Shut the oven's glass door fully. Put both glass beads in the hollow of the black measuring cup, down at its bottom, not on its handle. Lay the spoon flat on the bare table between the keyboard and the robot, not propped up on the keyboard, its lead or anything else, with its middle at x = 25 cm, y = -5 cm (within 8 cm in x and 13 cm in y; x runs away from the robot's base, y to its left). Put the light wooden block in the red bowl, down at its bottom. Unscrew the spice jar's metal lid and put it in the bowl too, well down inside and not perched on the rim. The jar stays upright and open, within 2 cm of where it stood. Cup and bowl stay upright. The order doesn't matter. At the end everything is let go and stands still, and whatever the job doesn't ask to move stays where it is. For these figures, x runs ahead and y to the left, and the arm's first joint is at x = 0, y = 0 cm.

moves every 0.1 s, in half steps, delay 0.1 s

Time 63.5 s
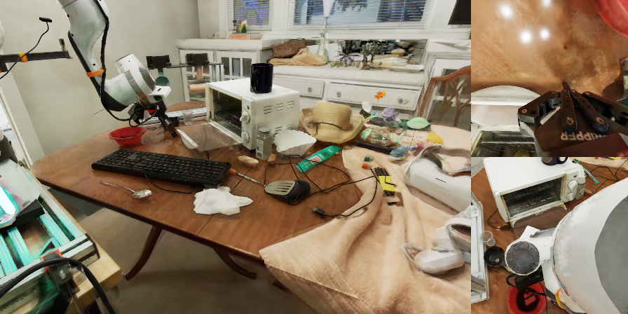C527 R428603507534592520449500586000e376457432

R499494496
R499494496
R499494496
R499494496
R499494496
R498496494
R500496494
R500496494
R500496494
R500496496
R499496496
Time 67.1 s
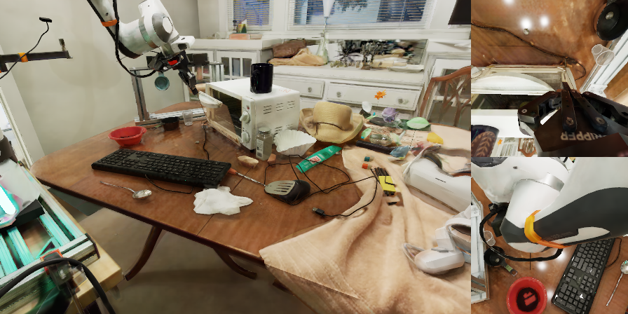C527 R454560520533592521449499586000e391440417

R547510540
R542512538
R539514535
R536514534
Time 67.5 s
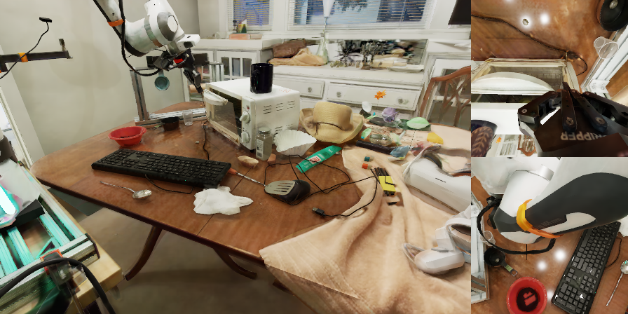C527 R458560522533592521449499586000e393442418

R531516531
R525516527
R522516524
R519516523
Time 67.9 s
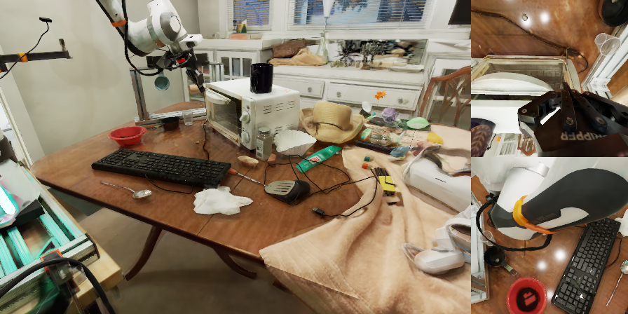C527 R460560523533592521449499586000e394443419

R517514522
R517514522
R516512520
R513504519
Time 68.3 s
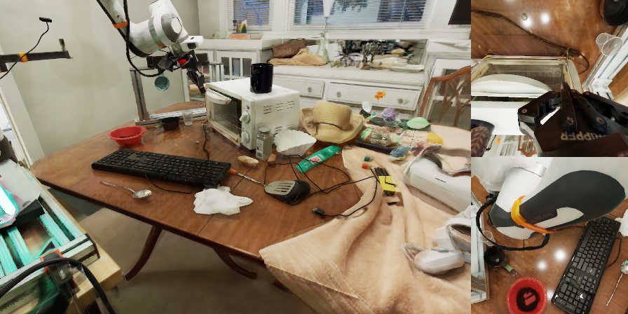C527 R461562524533592519449500586000e395445420

R510498515
R506494511
R500492506
R499492503
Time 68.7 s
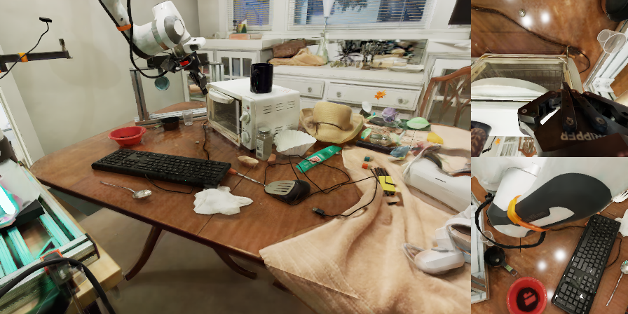C527 R462563525533592519450500586000e396447421

R499492503
R499492503
R501492504
R504492505
R504492505
R504492505
R485492495
R468492484
R439500457499500503500
R413508428496500508500
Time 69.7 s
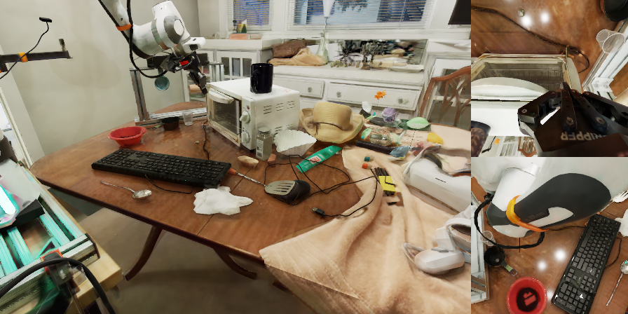C527 R461562526533592520449499586000e395446421

R414536383488502519514
R425558349481502529514
R455580333476500539524
R482592330474498544514
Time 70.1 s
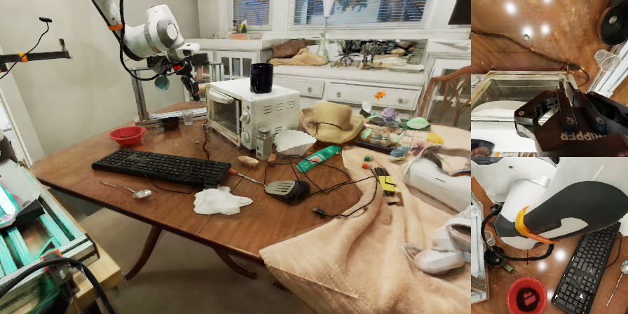C527 R453569516525596515450499587014e395443418

R497602348475498541522
R497610371478498538513
R486610411484498527509
R477608444488496519500
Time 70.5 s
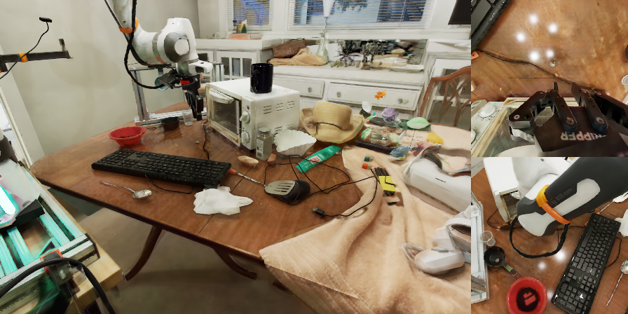C527 R456585494504600504451499587037e406445415

R472574470492496512500
R474542488496498506500
R482516496
R485504495
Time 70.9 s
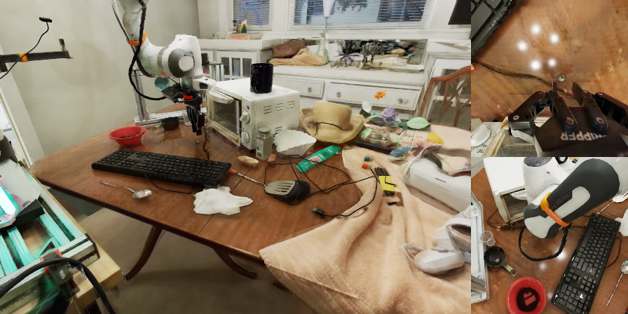C527 R455594491500600501450499587036e410450416

R486502492
R485504488
R484504487
R486504486
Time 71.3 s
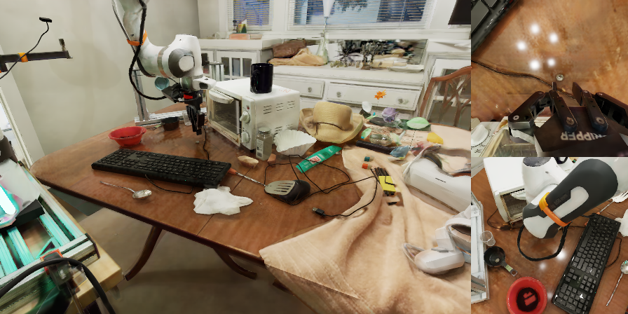C527 R454594492500600501450499587036e410450417

R489502487
R493500492
R496496495
R499494498
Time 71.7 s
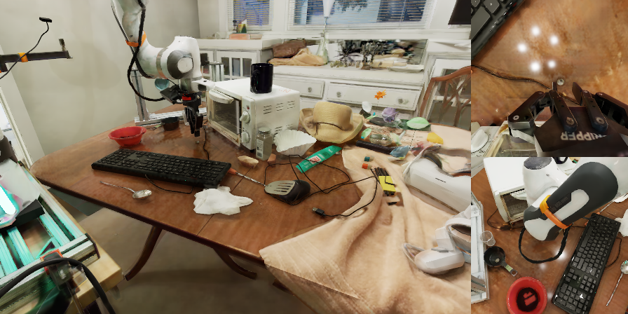C527 R453595491499600500450500587036e410450417

R502492499
R504492499
R503494497
R503496497
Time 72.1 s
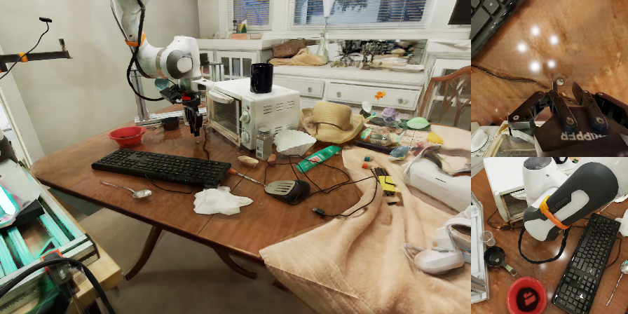C527 R453595491499600500450499587036e409450417

R501498497
hold
hold
hold
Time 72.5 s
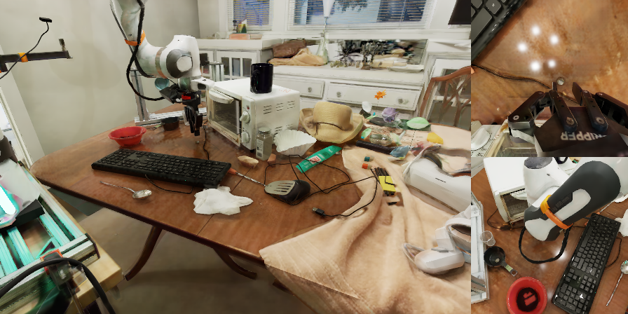C527 R453594490500600500450500587036e409450417

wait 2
R503520503500504500494
R506538504500510500494
R507548506500514500500
R508556510500516500500
R507554514499514498500
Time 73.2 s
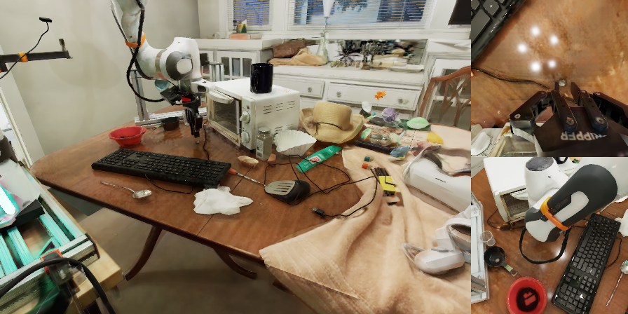C527 R453598489499600500453500588030e409451418

R509546518499512498500
R510538520499510498500
R510530522500508500500
R510524520500506500500
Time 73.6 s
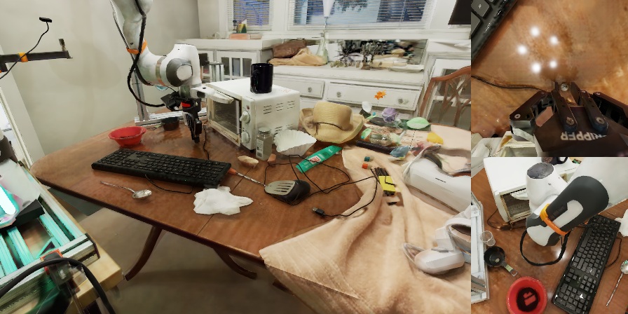C527 R453602489500600500456500590030e409453419

R511520517500506500500
R506518511
R502518506
R502518506
R500518506
R500518506
R500518506
R501518508
R501516508
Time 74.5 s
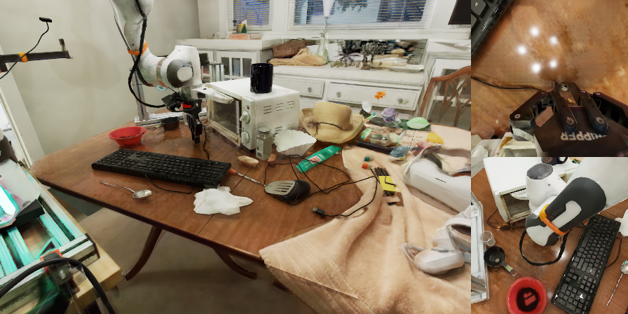C527 R453602489500600500457500590030e410454420

R503516507
R503512507
R505506509
R505502507
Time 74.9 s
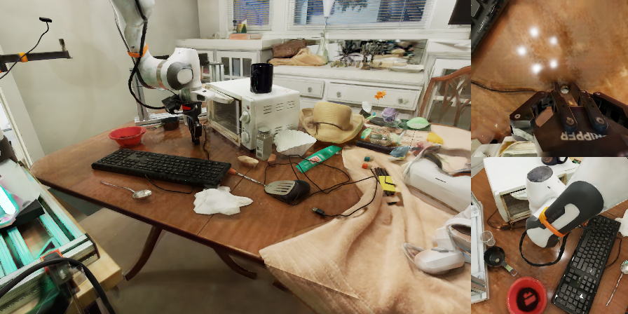C527 R453604490500600500459500591030e410456420

R504498505
hold
hold
hold
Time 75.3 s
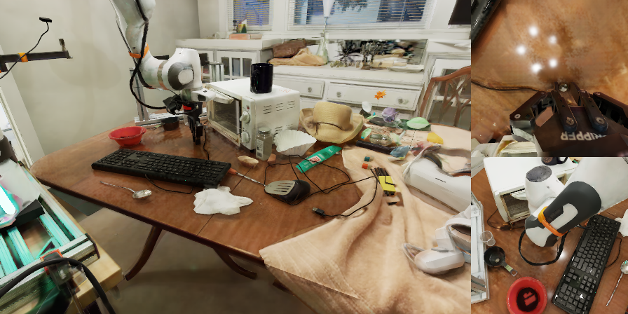C527 R454604491500600500459500591030e410456421

R499498496
R499498496
R499500496
R499500496
R499498496
R499498496
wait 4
R500498500500500500470
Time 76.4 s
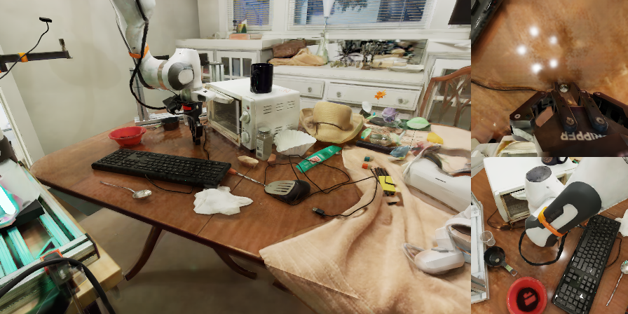C527 R453604490500600500459500591030e410456421

R500498500500500500470
R500498500500500500473
R499494498500500500484
R499494498500500500485
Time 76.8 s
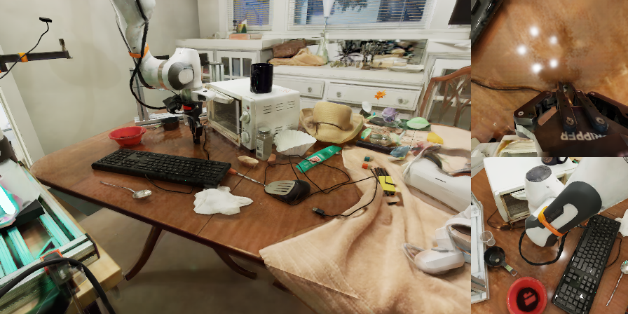C527 R453604490500600500459500591015e410456421

R499494498500500500485
R499494498500500500485
R499494498
R499494498
R499494498
R499494498
R499472496
R497452497
R488414507503496501490
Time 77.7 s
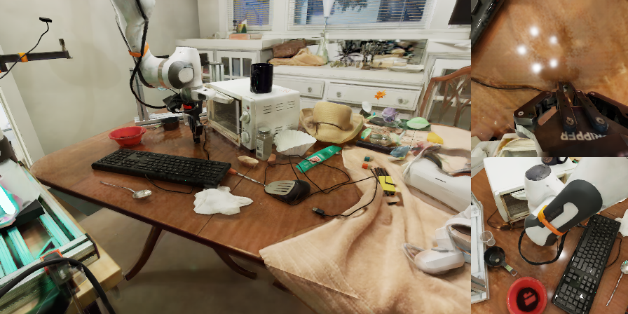C527 R454602491500600500459500591015e409454420

R476384515503490501490
R445384548510472503490
R417396576513456506490
R395436601517444506490
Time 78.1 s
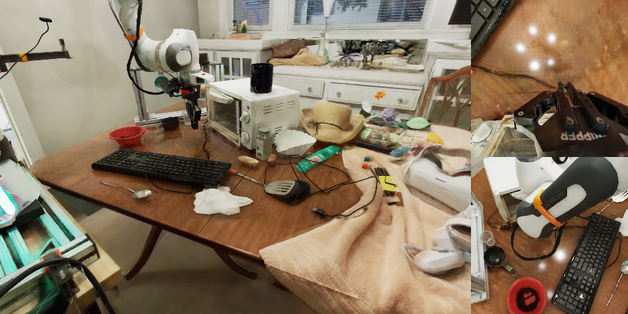C527 R449585498499600503450497587015e406447416

R384474613519436506490
R386500624522434502490
R395512635524432502490
R404530643527436498490
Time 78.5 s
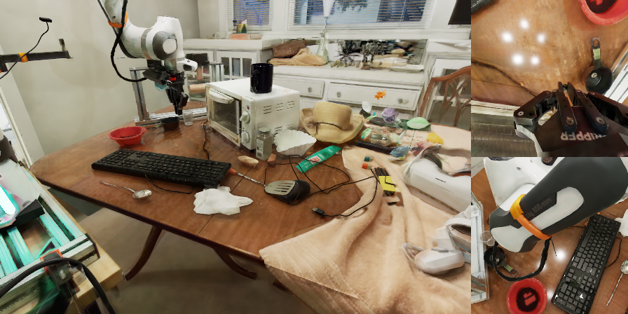C527 R430579514494599511426488566015e403446417

R411546646527440498490
R435570624523454498490
R457586603516468498490
R484574572512482498490
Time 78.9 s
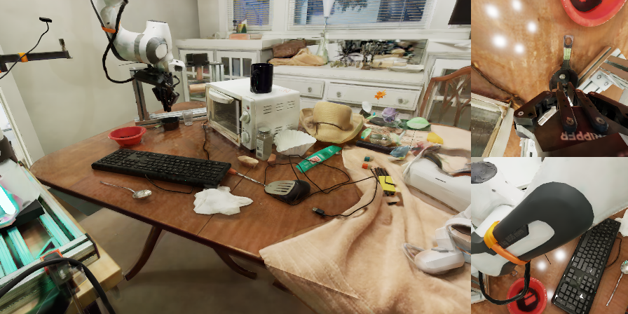C527 R416583530491598518412484544015e403453422

R500554551510490498490
R509532537508494499490
R511518530508496499490
R509512524508496499490
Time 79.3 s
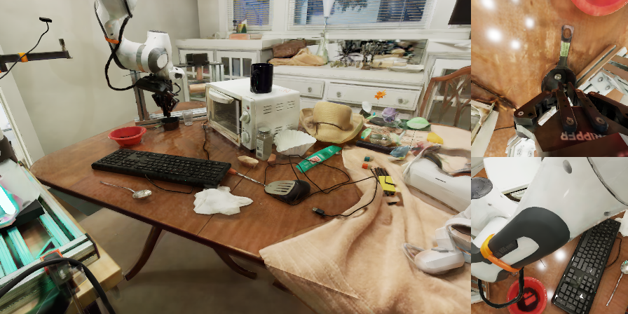C527 R415588533490598519411483541015e403459426

R508514521506496500490
R504516516
R502514512
R501510508
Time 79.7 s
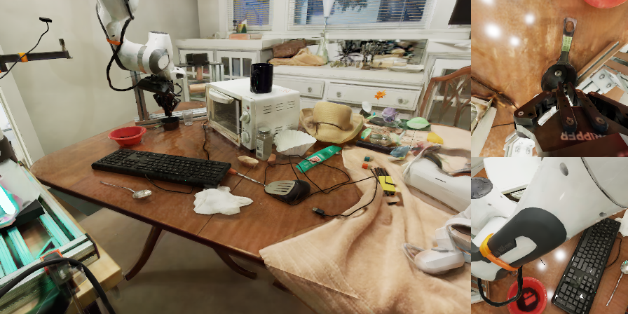C527 R416590535490597521410483539015e404460427

R500504504
hold
R497494499
R497494499
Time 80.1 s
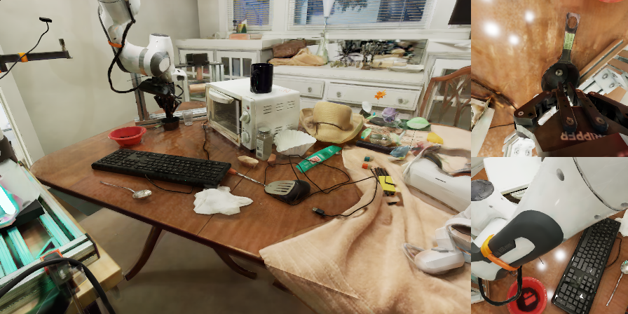C527 R417591536490597522410482539015e404462427

R497496497
R496496495
R496496495
R498496494
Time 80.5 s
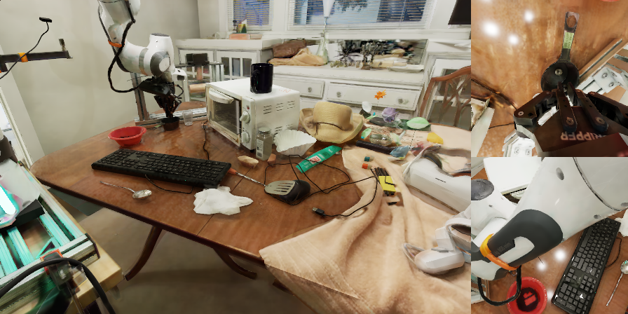C527 R416590537490597522410482539015e404462427

R498496494
R500498494
R500498494
R500498494
R500498494
R500498494
R500498494
R500498494
R500498496
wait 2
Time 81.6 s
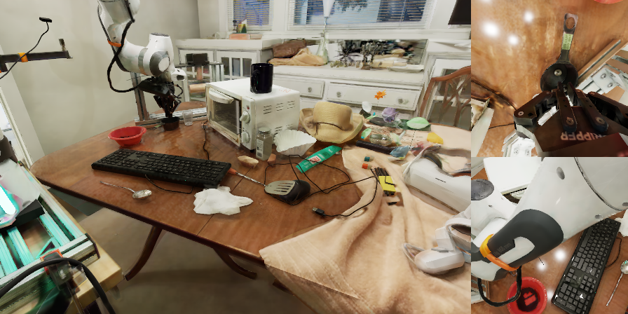C527 R416590536490597522410482539015e404461427

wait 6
R503518507
R505536513
R506548517
R508556522
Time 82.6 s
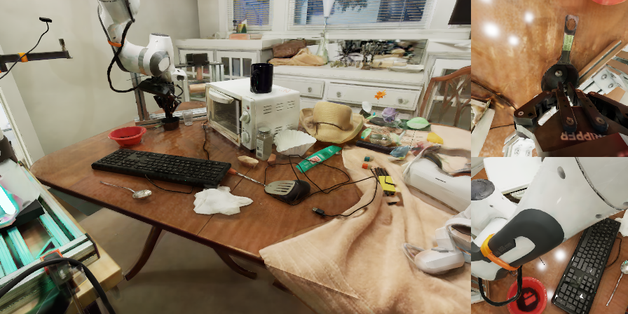C527 R416592535490597521410482539015e404462427

R509552529
R508546533
R508536533
R508530533
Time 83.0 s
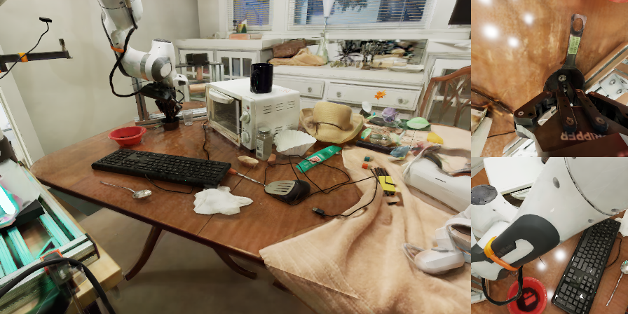C527 R417597535489597520410481539015e405465429

R505524530
R504520528
R503518525502500495514
R505518524502500495509
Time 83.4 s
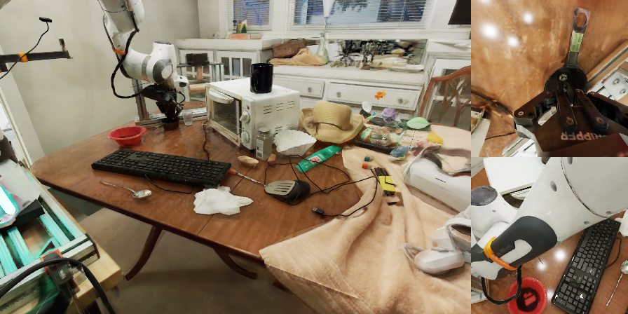C527 R417597536489597521410481539015e405467429

R504518522502500495509
R504516522
R503514520
R504512516
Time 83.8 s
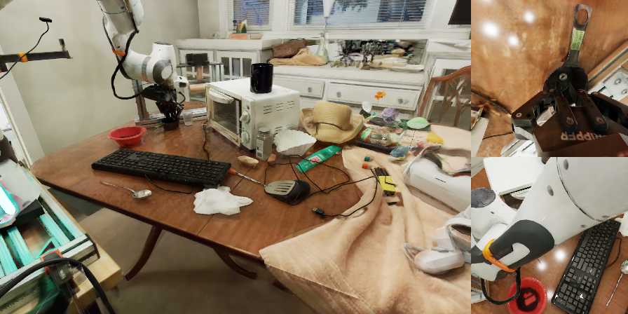C527 R417599538490597521409483539024e404468430

R504508511
R504502505
hold
R502496499
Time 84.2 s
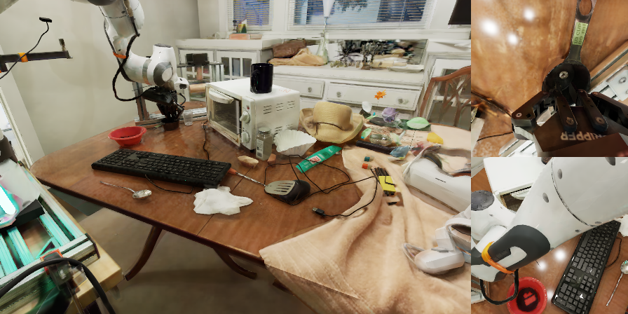C527 R418600539491597522410483539024e404471431

R499496492
R497496486
R496498484
R496498484
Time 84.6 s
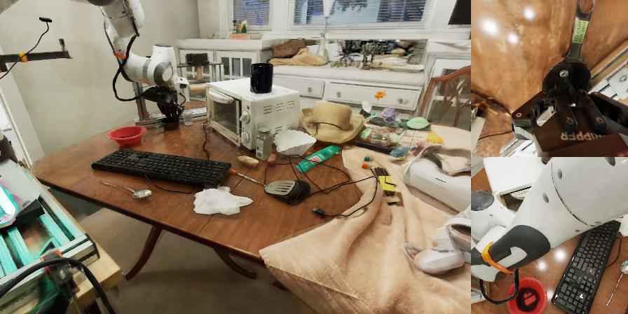C527 R418600540491597522410483539024e404471431

R496498484
R496498484
R496498484
R496498484
R496496484
R497494486
R498490490
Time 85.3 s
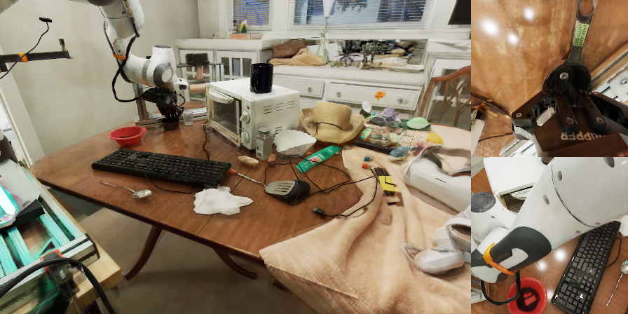C527 R417601539491597522410483539024e404470431

R500490494
R500490496
R501494497
hold
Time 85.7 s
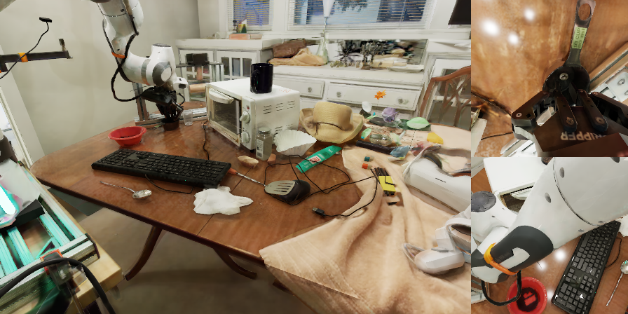C527 R417599538491597522410483539024e404469431

hold
R498504501
R498504501
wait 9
R501480497
R504456492
R512414476498500501508
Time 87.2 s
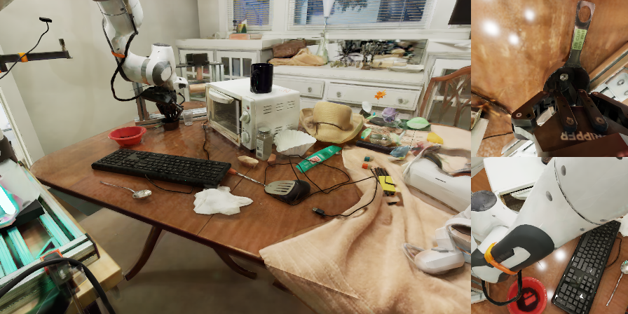C527 R417599538491597522410483539024e404467429

R520378456498500501508
R546382412496504500505
R567400370493506498500
R583438339492508496507
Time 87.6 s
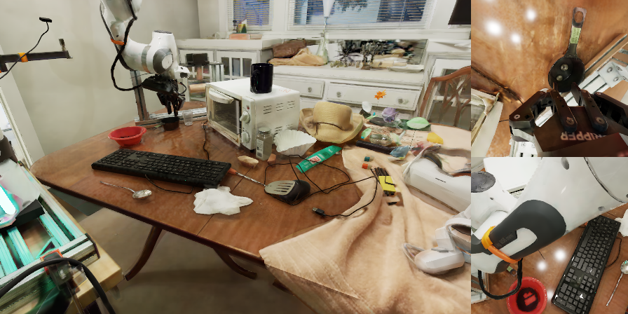C527 R424585533493597522410484542032e406457424

R588466322493508498507
R589480322495508498513
R590486330497508497507
R593484337498508494512
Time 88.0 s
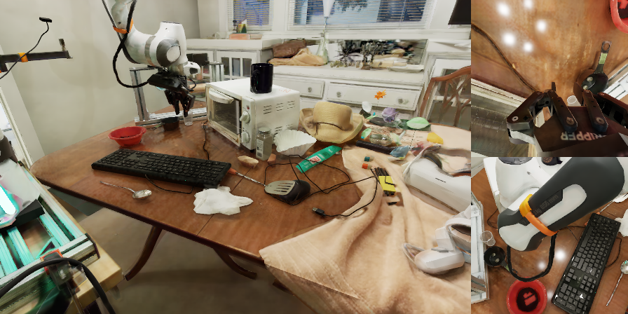C527 R440582508495598517413487547046e410446413

R596482345498510494507
R602480349497510493512
R606478354499510492507
R610478359499510492512
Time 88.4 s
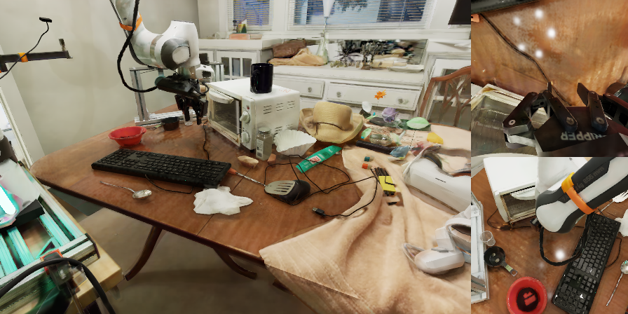C527 R455583488497599514415491551058e413441404

R614480364499510492507
R618482369499510492514
R622482374501508491509
R623484377501508491514
